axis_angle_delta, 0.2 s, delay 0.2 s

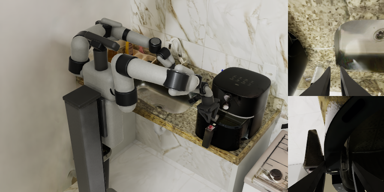R 315 -392 307, 5 -26 -96, 99 -9 8, 39. L 382 -122 364, 24 -9 -97, 5 100 -8, 14. Camera -898 -983 1337, 63 53 -56, 64 -77 0

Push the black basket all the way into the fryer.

right position: -1.9 0.6 2.8; rotation: -0.54 -0.36 0.76 10.2; gripper: 5.4
left position: 0.0 0.0 0.0; rotation: -0.02 -0.74 0.67 0.1; gripper: 1.5
